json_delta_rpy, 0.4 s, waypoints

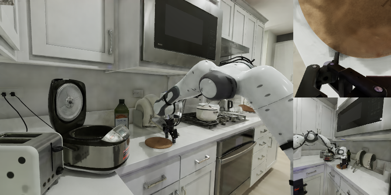R 674 -144 5, -1 -14 -99, 97 -22 2, 86. Camera -9 569 385, 80 -59 -8, -59 -81 2

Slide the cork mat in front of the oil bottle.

{"arm": {"position": {"x": -3.9, "y": 3.0, "z": -0.1}, "rotation": {"roll": -0.5, "pitch": 1.2, "yaw": -1.5}, "grip": 1.00}}
